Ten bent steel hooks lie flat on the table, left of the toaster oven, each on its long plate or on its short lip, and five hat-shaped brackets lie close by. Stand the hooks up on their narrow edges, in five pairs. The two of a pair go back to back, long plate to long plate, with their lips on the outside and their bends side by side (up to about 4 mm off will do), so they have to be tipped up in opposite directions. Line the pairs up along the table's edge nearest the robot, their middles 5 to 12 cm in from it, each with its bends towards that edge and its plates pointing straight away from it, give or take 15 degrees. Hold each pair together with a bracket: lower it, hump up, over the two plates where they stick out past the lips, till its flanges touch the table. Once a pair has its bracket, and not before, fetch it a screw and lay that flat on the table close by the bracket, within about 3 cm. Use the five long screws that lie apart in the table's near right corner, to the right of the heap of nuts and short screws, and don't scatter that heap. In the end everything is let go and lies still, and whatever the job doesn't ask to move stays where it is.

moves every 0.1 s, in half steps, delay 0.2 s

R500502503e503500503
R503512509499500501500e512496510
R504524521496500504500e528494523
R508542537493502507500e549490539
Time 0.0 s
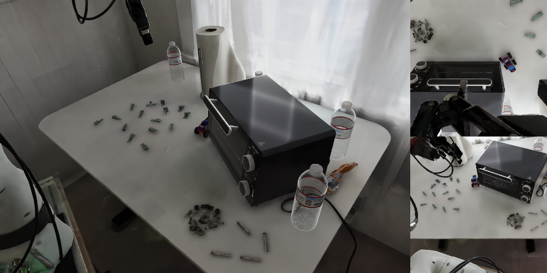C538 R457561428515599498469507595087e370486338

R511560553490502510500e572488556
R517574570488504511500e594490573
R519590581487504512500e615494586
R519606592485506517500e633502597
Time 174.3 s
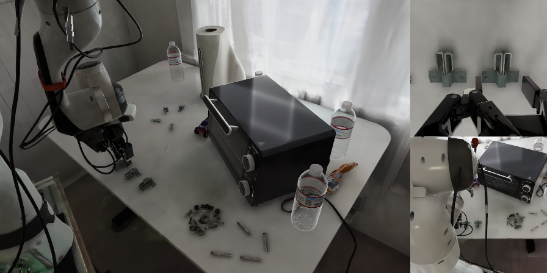C538 R416658424501600501425500566057e422497369

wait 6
R500498500
R500494500
R500486500
R500478497
R501464499500494500500
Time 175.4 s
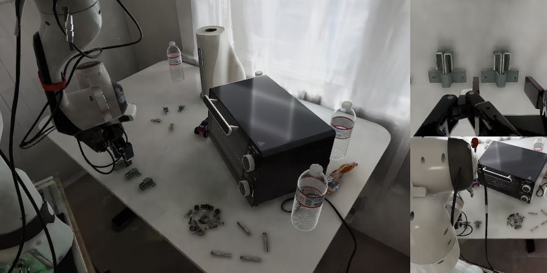C538 R416658424501600501425500567060e422497369

R504452496500490500500
R497450503501478501500
R493452507503466503500
R485464517506456503500
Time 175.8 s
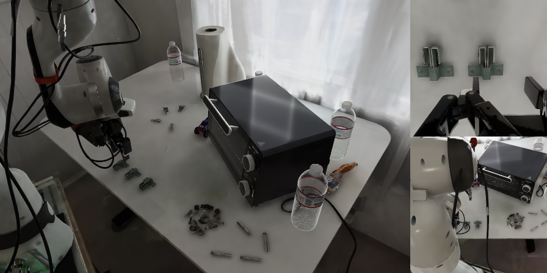C538 R413654428496600503424496565060e421495366

R480474525507450507500
R475482532510446510500
R468488542512446513500
R465490553514446514500
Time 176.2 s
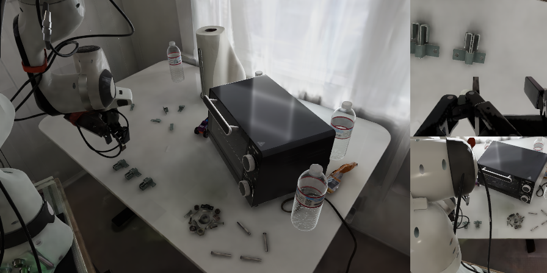C538 R409648434492599507412490546060e420494362

R463492557515446516500
R462494561518444516500e601558490
R463494563519444515500e605566491
R464496564521444516500
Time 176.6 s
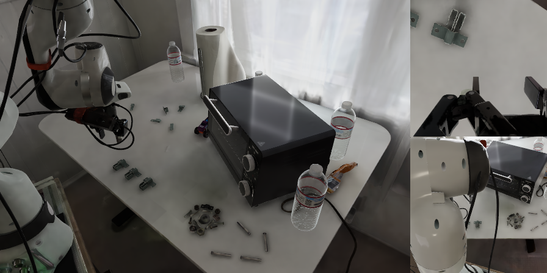C538 R402646442483598512404481520060e428498362

R464498564522446515500
R464498567525446515500
R463500566525446512500
R463502566527446511500
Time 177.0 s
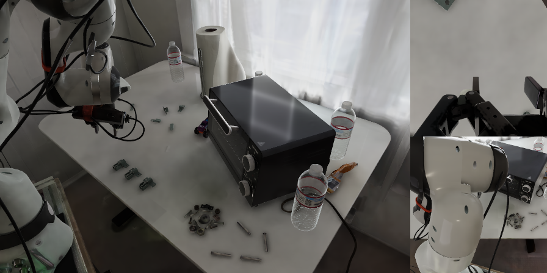C538 R397645450475595516403475496060e438505362

R460506565527446511500
R459508567528448509500
R459512570530448508500
R459516570532448508500
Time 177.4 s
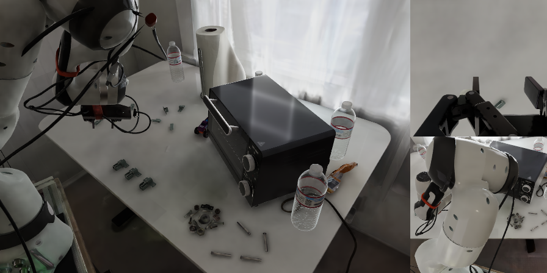C538 R391644459464591521409472468060e448515363

R460520568534450507500
R460522568535450505500
R460524568537452504500
R460526568537452504500
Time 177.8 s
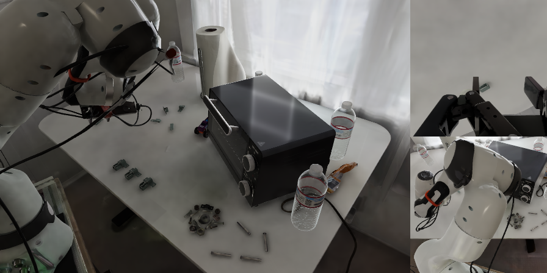C538 R384644469454585526423476441060e456529367

R463526566535456502500
R473524550528466501500
R479526545525470501500
R483526538523474498500
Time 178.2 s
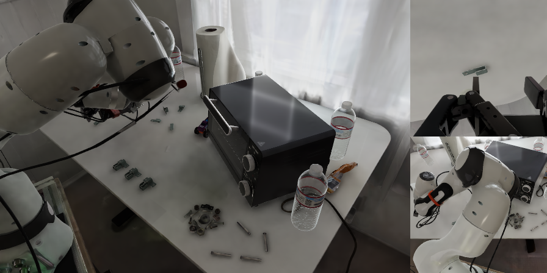C538 R378645477446579529436484425060e460540370

R486524535521476496500
R488522531518480496500
R491522525516482496500
R494524520513484496500
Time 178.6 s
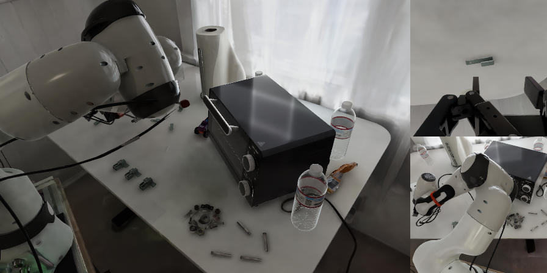C538 R374647482441574532446493416060e462551372

R497524517511486495500
R495526515511488495500
R498524513509490495500
R500522508506492494500
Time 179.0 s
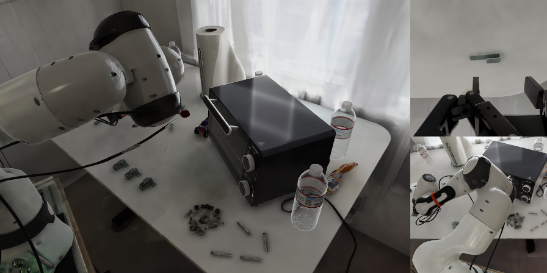C538 R373649485439572533450497413060e462556373

R503518506506494494500
R506516503504494493500
R506514500504496493500
R506512500503496494500
